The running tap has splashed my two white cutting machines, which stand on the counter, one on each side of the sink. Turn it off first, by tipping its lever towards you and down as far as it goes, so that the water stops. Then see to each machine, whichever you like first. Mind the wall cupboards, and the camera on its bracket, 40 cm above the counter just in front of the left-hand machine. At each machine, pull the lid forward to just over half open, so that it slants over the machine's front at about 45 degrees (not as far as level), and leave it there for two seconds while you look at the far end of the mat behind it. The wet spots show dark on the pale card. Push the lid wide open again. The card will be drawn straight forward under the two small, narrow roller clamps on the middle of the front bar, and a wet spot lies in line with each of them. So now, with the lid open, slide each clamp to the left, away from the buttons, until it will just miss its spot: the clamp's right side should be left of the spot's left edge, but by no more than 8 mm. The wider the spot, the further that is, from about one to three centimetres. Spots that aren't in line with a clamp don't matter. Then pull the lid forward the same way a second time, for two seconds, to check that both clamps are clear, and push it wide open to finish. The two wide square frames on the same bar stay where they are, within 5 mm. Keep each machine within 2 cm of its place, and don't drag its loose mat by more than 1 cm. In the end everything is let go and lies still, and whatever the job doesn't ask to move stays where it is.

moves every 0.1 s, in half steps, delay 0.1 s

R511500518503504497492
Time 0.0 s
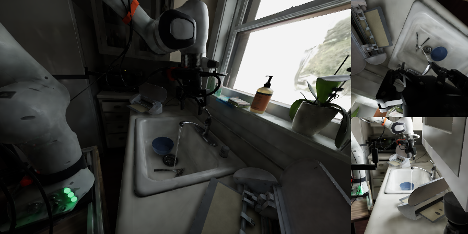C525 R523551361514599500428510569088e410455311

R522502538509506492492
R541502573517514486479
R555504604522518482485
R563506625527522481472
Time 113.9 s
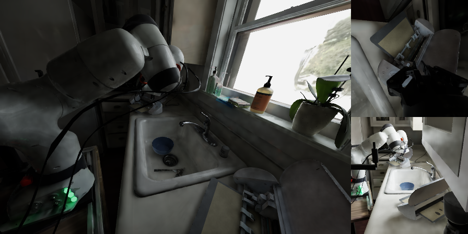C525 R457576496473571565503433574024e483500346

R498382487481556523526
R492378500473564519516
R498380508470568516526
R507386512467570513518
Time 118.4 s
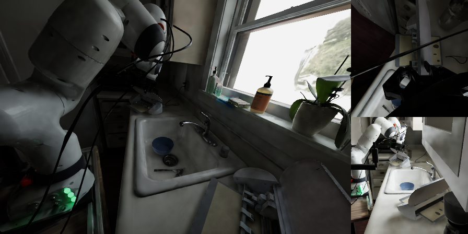C525 R447565490474590535565490575046e467481350

R500500508
R500500508
R500500508
R500498508
R500498506
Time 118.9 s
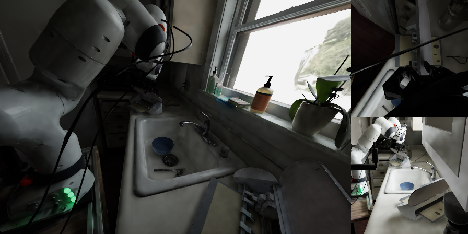C525 R448565490473590535565490575046e467482351

R498498506
R497498503
R497500503
hold
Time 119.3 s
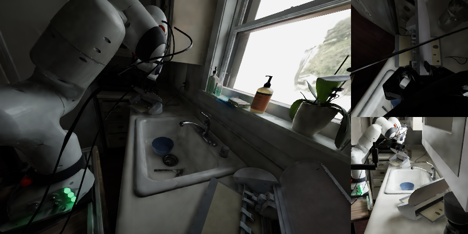C525 R447565491473589536565490575046e468482351

hold
hold
hold
hold
hold
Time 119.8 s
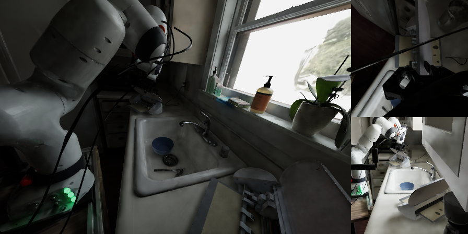C525 R447565491473589536565490575046e467482351

hold
hold
hold
hold
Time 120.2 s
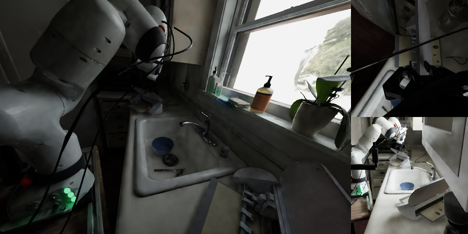C525 R447565491473589536565490575046e467482351

hold
hold
hold
hold
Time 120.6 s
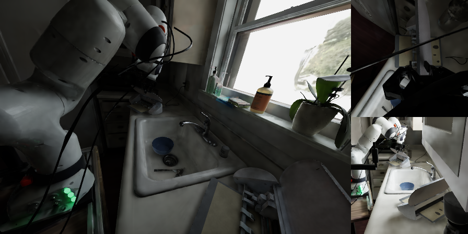C525 R447565491473589536565490575046e467482351

hold
hold
hold
hold
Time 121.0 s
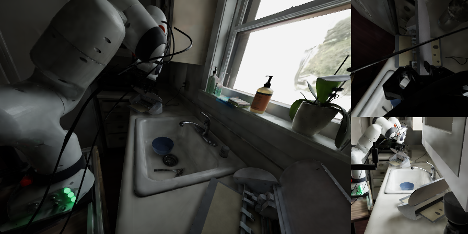C525 R447565491473589536565490575046e467482351

hold
hold
hold
hold
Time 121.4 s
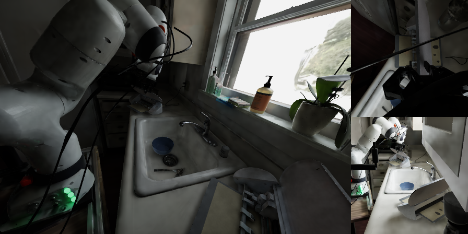C525 R447565491473589536565490575046e467482351

hold
hold
hold
R516502517
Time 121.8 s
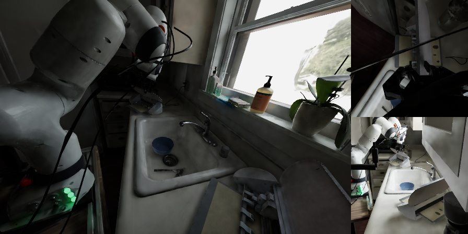C525 R447565491473589536565490575046e467483352

R531506536502500499500
R544486555509500492500
R551466567515498490500
R557454575521496485500
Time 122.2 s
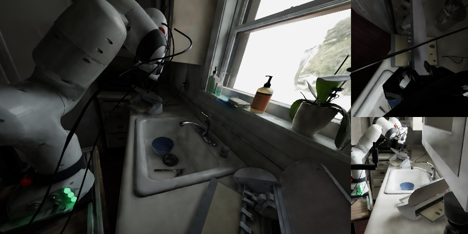C525 R452564496476589538566485574046e467484354

R568450581524496482500
R575460587527496479500
R576472587530496477500
R570488581527496479500
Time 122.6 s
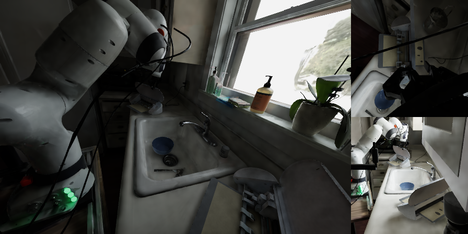C525 R462556507486586550563469571046e466486358

R563502575527496481500
R551512561521496485500
R543518552515496490500
R527514535510496495500
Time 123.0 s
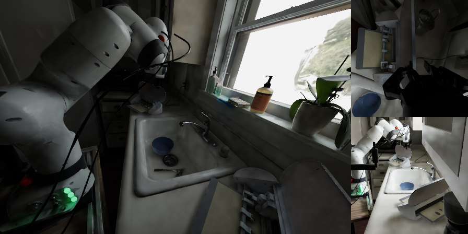C525 R469556516494581559559455567046e466489362

R518510522505498497500
R511506514
R508504509
R507504506
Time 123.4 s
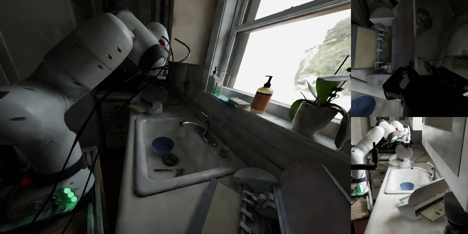C525 R471557518495580560558454567046e466491364

R505504506
R505504506
R503504503
R503502503
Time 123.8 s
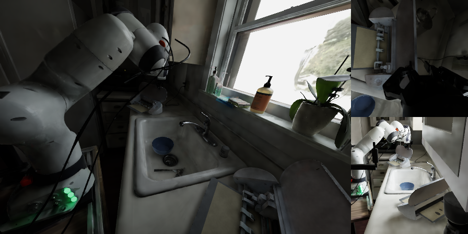C525 R471557519495580560558453567046e466492364

hold
hold
hold
hold
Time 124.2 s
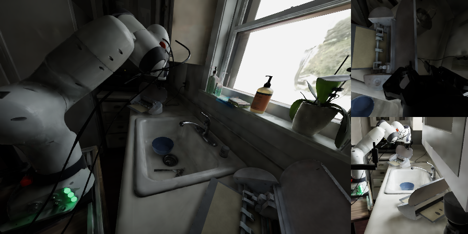C525 R472557520494579561558453567046e467492364

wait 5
R495476494
R494452492
R489428482
R482412468
R466432425496500501522
R449452389496500501522
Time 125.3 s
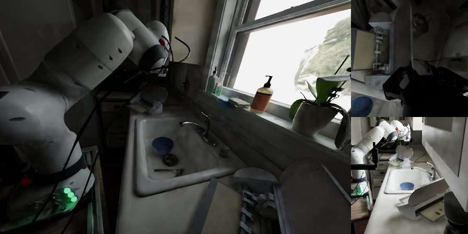C525 R470547520494577563557451566049e466488361

R438482363491502502533
R436502356491504502523
R448514374492506500519
R458518394492506500509
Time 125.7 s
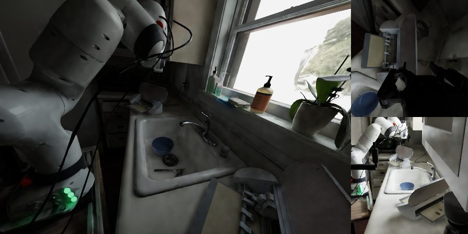C525 R462542506492577563556451567083e465480351

R473520423492506500506
R482516447493506502500
R488512463495508503500
R491508472497506503500
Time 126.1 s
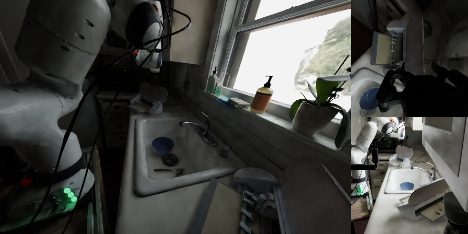C525 R460543500493578562555451568088e462475345

R492506477497506503500
R492504477497506503500
R496502480498506501500
R496500486
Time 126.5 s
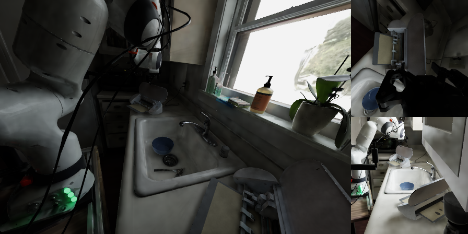C525 R459544498493579561557453567088e461474344

R498500491
hold
hold
R501498504
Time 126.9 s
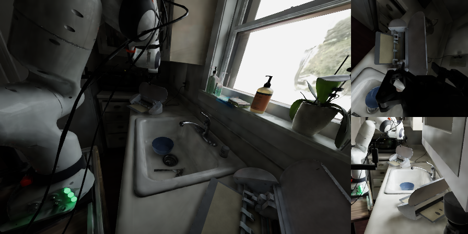C525 R459544496495579561558453567088e459472343

R501498504
R501498504
R501498504
R499500504
R499500504
R499500504
R499500504
R499500504
R499500504
R499498504
R499498504
R499498504
